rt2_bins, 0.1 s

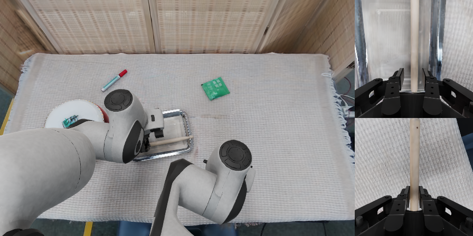R 333 -120 81, 0 1 -100, -93 36 0, 15. L 457 124 67, 1 -7 -100, -97 -22 1, 32. Camera 210 -13 871, 39 3 -92, 6 -100 -1

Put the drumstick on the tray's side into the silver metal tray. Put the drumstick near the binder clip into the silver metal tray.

0 130 130 128 128 128 129 255 128 129 131 128 128 128 159
